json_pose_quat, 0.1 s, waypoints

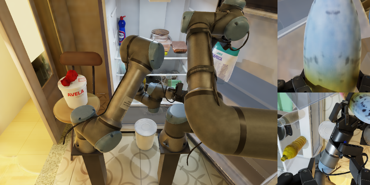R 189 -315 497, 23 25 -94, -97 -2 -24, 57. L 141 -406 279, -32 -94 -7, -81 31 -49, 68. Camera -567 -10 878, 80 -3 -60, -3 -100 2
{"right": {"position": [0.189, -0.315, 0.497], "rotation": [0.173, -0.714, 0.679, 0.002], "gripper": 0.057}, "left": {"position": [0.141, -0.406, 0.279], "rotation": [0.435, 0.259, -0.684, 0.525], "gripper": 0.068}}

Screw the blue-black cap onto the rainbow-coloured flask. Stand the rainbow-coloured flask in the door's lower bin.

{"right": {"position": [0.183, -0.319, 0.499], "rotation": [0.179, -0.718, 0.673, -0.004]}, "left": {"position": [0.132, -0.421, 0.276], "rotation": [0.438, 0.232, -0.691, 0.526], "gripper": 0.028}}
